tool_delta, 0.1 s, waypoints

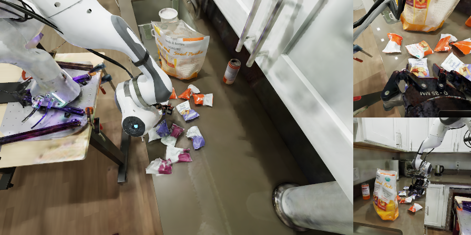R -69 678 436, 16 70 70, 97 3 -25, 80. Camera 703, 0 88 47, 100 0 0

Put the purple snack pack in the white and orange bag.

R486494519497497499501
